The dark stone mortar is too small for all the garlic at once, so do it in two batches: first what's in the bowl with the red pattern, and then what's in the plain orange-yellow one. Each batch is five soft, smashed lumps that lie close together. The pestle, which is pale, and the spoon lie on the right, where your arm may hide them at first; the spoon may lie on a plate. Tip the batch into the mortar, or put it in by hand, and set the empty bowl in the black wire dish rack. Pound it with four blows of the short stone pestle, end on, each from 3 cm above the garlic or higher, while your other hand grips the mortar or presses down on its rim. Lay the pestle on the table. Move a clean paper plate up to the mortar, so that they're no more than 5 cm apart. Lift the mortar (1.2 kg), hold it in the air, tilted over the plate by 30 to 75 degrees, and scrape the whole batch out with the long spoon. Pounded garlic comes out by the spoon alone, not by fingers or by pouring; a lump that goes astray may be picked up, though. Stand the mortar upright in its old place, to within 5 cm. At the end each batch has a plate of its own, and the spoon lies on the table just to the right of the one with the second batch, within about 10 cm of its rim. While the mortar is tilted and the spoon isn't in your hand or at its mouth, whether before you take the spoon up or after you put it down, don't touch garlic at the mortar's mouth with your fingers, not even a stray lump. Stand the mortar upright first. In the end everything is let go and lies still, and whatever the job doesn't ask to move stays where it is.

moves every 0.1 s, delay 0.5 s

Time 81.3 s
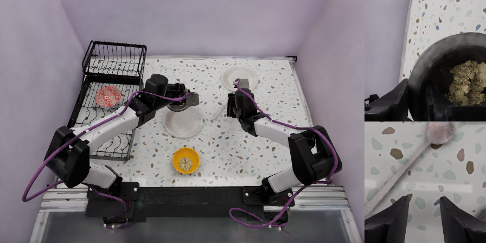C561 R559716393499555583600497503034 L498683393561542567516577438018

R496493505503519500500 L512499507502518494490
R496494504503516500500 L515493505504517493490
R497494503503514500500 L517488504505517492490
R497494503503512499500 L519484503506516492490
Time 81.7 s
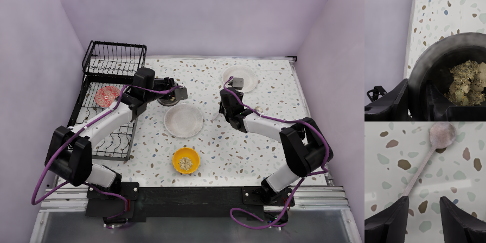C561 R555716395514554583599497485034 L489685400561543567515577438018

R495494503503513499500 L522482501506516492490
R492494503502514499500 L524480499506516491490
R491494503502515499500 L526480498506515491490
R492495502502516499500 L526481497505515491490
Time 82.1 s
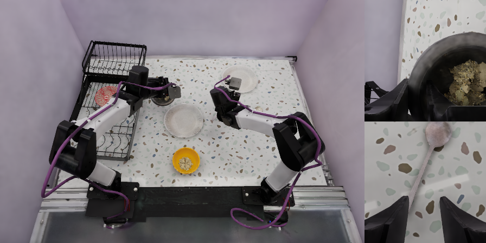C561 R553716395526553581596498471034 L483690404560546565512575435018

R496496500502515498500 L525482496505515491490
R500496499502511498500 L525483496505514491490
R502495498502508497500 L524483496505514492490
R503494499502505497500 L522483497505512492490
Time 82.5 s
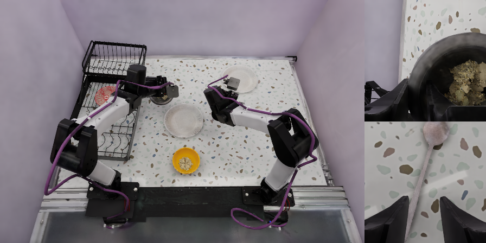C561 R551716396534553578592498462034 L482691405561546564511575435018

R501492501503504497500 L519483498506511493490
R499492502503503497500 L516483499506509493490
R498493502503502498500 L513483500506507494490
R499496501 L510484502506505495490
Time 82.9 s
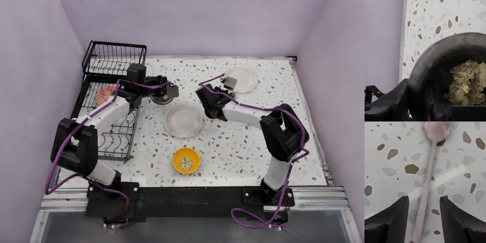C561 R549717396541554574588499452034 L484690405564546562510575435018

L508484504507503496490
L505484506507501496490
L504485507507500497490
L503485507507500497490
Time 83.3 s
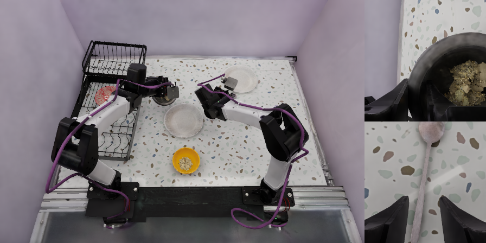C561 R549715396544551574586498449034 L487690404569544557508574433018

L503485507507500497490
R498504500 L503485507507500497490
R496508499 L503485507507500497490
R493517497 L503485507507500497490
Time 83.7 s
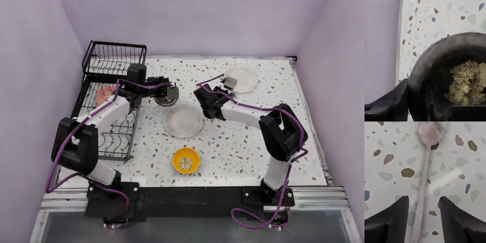C561 R550715396545550574586498449034 L488690403571544555507573432018

R491525496 L503485507507500497490
R492529496 L503485507507500497490
R495530497 L503485507507500497490
R500528496 L503485507507500497490
R501521497 L503485508507499497490
R502517497 L503485507507500497490
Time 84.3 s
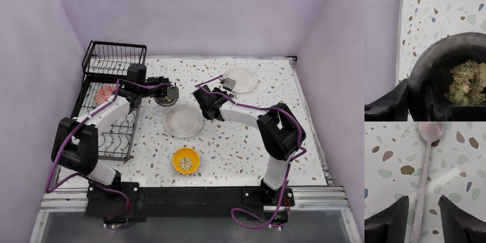C561 R549717395545551573586496449034 L488690403571544555507573432018

R501515497 L503485507507500497490
R502516496 L502485508507499497490
R503518495 L502485507507499497490
R504517495 L502485508507499497490
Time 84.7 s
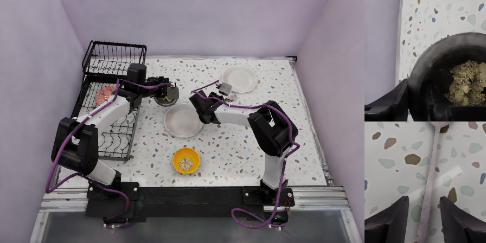C561 R546725395545551573586496449034 L488690403572544555507573432018

R504517495 L503485507507500497490
R504515495 L503485507507500497490
R504512495 L503485507507500497490
R504509495 L503485508507500497490
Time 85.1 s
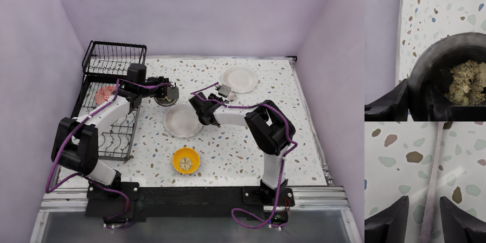C561 R546727396545551574586498449034 L488690403572544555507573432018

R504507495 L503485508507500497490
R504507495 L502485508507500497490
R504507495 L502485508508500498490
R504506495 L503485508508500498490
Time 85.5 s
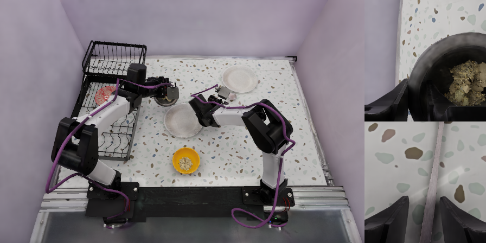C561 R546730396545551574586498449034 L488690403572544555507573432018

R502503497 L502485508508500498490
L503485508508500498490
L503485508507500498490
L503485508507500498490
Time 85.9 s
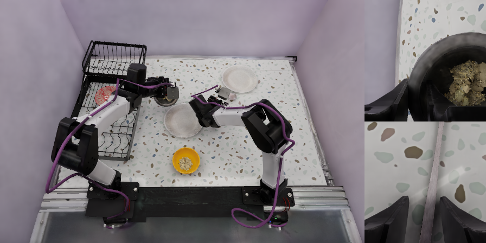C561 R546731395545551574586498449034 L488690403572544555507573432018

R500500499499500500466 L503485508508500497490
R500500499499500500466 L502485508508500497490
R500501499499500500478 L503485507507500498490
R500501499499499500491 L503485508507500498490
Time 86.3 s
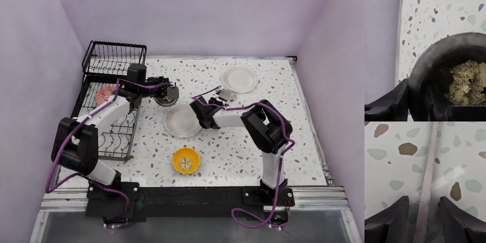C561 R547732394545550574586498449034 L488690403572544555507573432018

R500501499499499500491 L503485508507500498490
R500501499499499500491 L502485508507500497490
R499498498 L502485507507500498490
R498496497 L503485507507500498490
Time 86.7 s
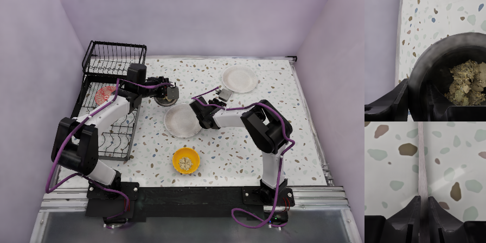C561 R547732394545550574586498449010 L488690403572544555507573432018

R496488493 L502485507507500498490
R494480489 L502485507507500498490
R492468487 L502486507507500498490
R490456488 L502487507507500498490
R491446491502500504491 L502487506507500497490
R490441492502499506491 L502488506506499497490
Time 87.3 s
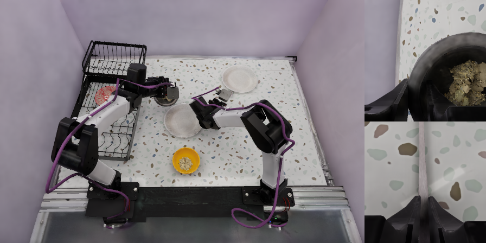C561 R547732394545550574586498449010 L488690403572543555507573432018

R493444488501496508491 L502488506506499497490
R494449483498493510491 L502488506506499497490
R494456477495489514491 L502488506506499497490
R494463472493485515491 L502488506506499497490
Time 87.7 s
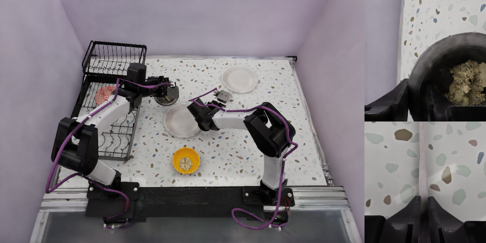C561 R545728389545552573587494451010 L488689403572543555507574433018

R496471467491482516491 L502488506506499497490
R496477465489479516491 L502488507506499497490
R495479465489478516491 L502488507506499497490
R494479465489477517491 L502488507506499497490
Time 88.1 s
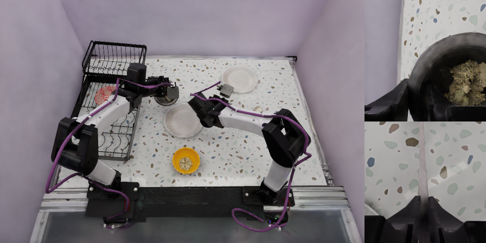C561 R543711385536555575589504454010 L488689403572543555507574433018

R495479465489477517491 L502487507507500497490
R494479465489477517491 L502487507507500498490
R492479464489476518491 L502487507507500498490
R491479463489476518491 L503487506507500498490
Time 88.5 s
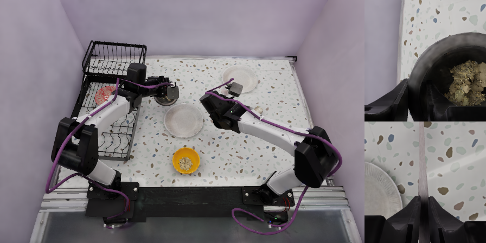C561 R542703376516563576593516467010 L488689403572543555507574433018

R491478461489475518491 L503487506507500498490
R490477460490475519491 L502487506507500497490
R489475460490474519491 L502487507507500497490
R488471460492474521491 L502487507507500497490
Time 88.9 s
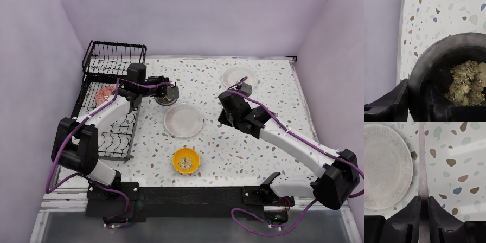C561 R542695367491570571594530482010 L488689403571543555507574433018

R488476470495479516491 L503487506507501497490
R488479481498485511491 L503487506507501497490
R488482490501489507491 L503487506507501497490
R491484497502492505491 L504487506507501497490
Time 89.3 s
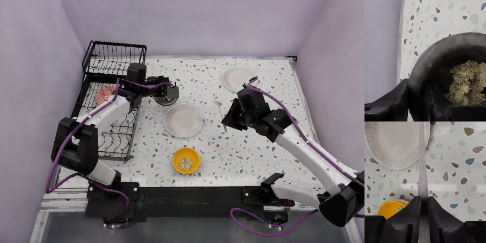C561 R542689356465573558588546495010 L488689403571543555508574433018

R492483501504494505491 L504487506507501497490
R493483502505495505491 L504486506507501497490
R494484504505496504491 L504485507507501497490
R496488504504498503491 L504484507508501497490
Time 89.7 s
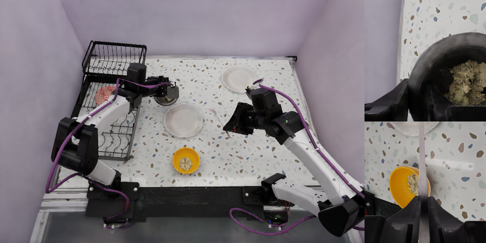C561 R542687349452573548584555501010 L488689403571543555508574433018

R498492504503499502491 L504484507508501497490
R499496504 L504484507508501497490
R499498503 L504484507508501497490
R499498503 L504483507508500497490
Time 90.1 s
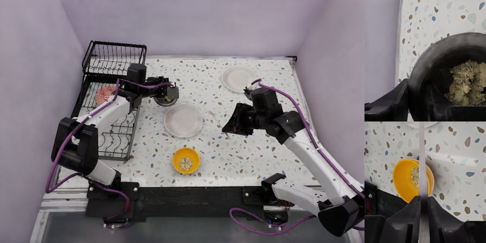C561 R540685348448572545582557504010 L488690403571544555507573432018

R499499502 L503483508508500497490
L503483508508500497490
L503483508508500497490
L503483508508500497490
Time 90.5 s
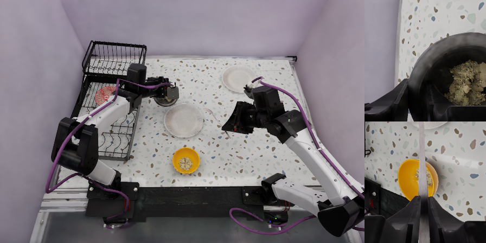C561 R540683348446570546581558507010 L488690403571544555507573432018

L503483508508500497490
L503483508508500497490
L506483507509500497490
L509483507510501497490
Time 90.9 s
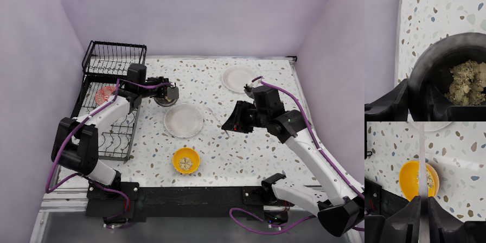C561 R539683349445570547581558508010 L488690403571544555507573432018

L519481505513502496490
L528479504516503495490
R498501499 L538477503520504495490
R494501498 L542475504523504494490
R485501497 L541476508524503493490
R476501496 L538479512525501493490
R471502500501501501491 L528489516523498494490
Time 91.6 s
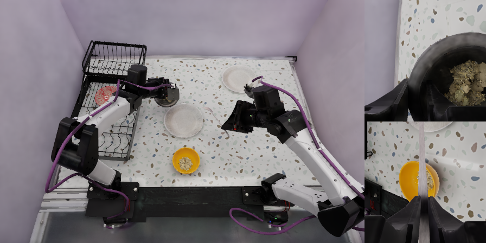C561 R539683349445570547581558508010 L491691402573542554506574433018

R471502506502503501491 L519496517521496494490
R474502514503505502491 L508492518518495495490
R479502518503505502491 L503484519516494495490
R483501519504505502491 L500474519515494494490
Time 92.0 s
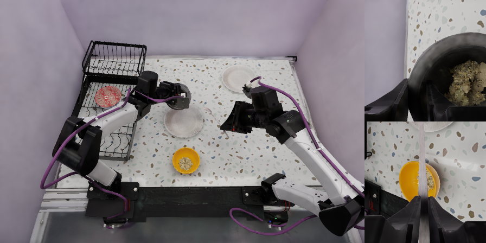C561 R536683347445570546581558509010 L504690397580534550502581442018

R487499518504504502491 L501467520517494494490
R488498514504503503491 L501468519516495494490
R490498512503502502491 L501470518515495494490
R491499511503501502491 L500472517514495494490
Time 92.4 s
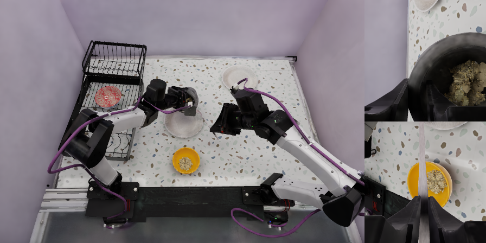C561 R528685348445570546581557510010 L509696396581532549500583445018

R492500510 L502472515513496494490
R492499509 L503471512513498493490
R493499508 L505468510513499492490
R495498506 L506465509513500492490
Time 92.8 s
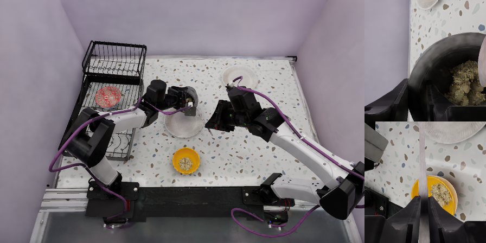C561 R525686352446568549581558509010 L509696397580531551501585447017

R496496504 L507465508513501491490
R498496503 L506465508512501491490
R498496502 L506465508512501491490
R498496502 L507465507512501491490
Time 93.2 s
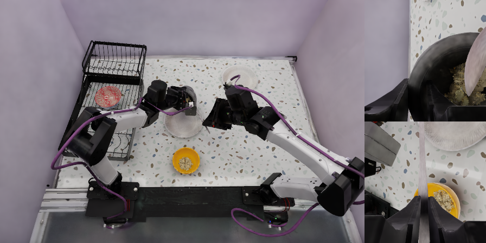C561 R523687355446568550581558509010 L508698399577533554501585448017

R498496502 L507465507512501491490
R499497502 L507465507512501491490
R499498501 L507465507512501491490
L507465507512501491490
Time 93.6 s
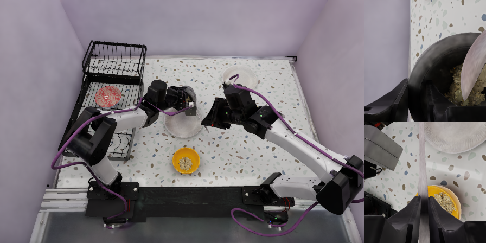C561 R522687356445567550581559509010 L508698399577532554501585448017

L507465507512501491490
L506465508512500491490
L506466508512500491490
L506466508512500492490
R499503501501500501491 L506466508512500492490
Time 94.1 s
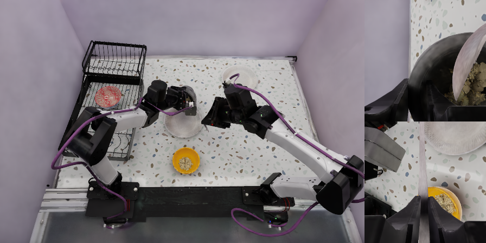C561 R522686356445567551580559509010 L508698399577532554501585448017

R499507503 L506466508512500492490
R499514509502500501491 L505466508512500492490
R498521513 L505467508512500492490
R497525522502500501491 L505469507512500492490
R496525527 L505470507512500492490
R499523530 L504470507511500492490
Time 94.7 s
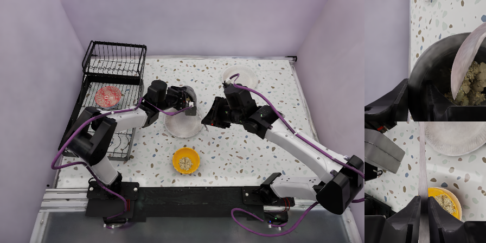C561 R522686356446567551581558509010 L508697399578532554501585448017

R501521529499498500491 L504470507511500492490
R502517526498497499491 L504470507511500492490
R501511525497496500491 L504470507511500492490
R500504520496495500491 L504470507511499492490
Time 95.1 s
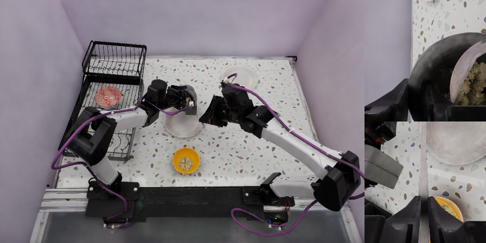C561 R520689361445564553580560510010 L508697399578532554501586448017

R503503517494496499491 L504470507512499492490
R508506514491497496491 L505470507511500492490
R509508510489497495491 L506470505511501492490
R511510506487496494491 L509470503511502492490
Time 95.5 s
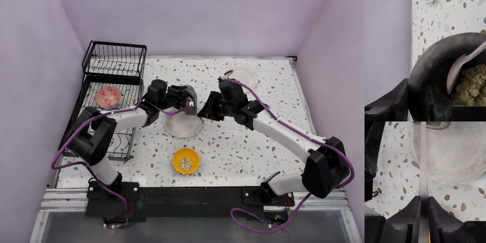C561 R518696370444566550579560508010 L508697399578532554501586448017

R512512503486495494491 L511470502511503492490
R512513501485494493491 L511470501511503492490
R512515498485493493491 L512470501511504492490
R514515496484493492491 L512470501511504492490
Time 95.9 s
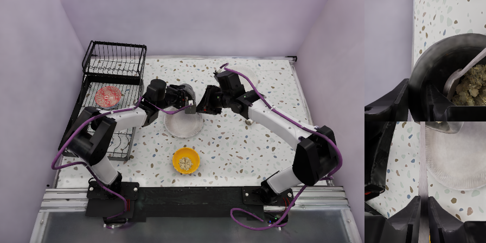C561 R516694374441568544578563508010 L506697401576532557502586449017

R516515494484493492491 L511470501511504492490
R516514492484493492491 L510470502511503492490
R514515488484492492491 L509469503512502492490
R512516482485493492491 L508469504512502492490
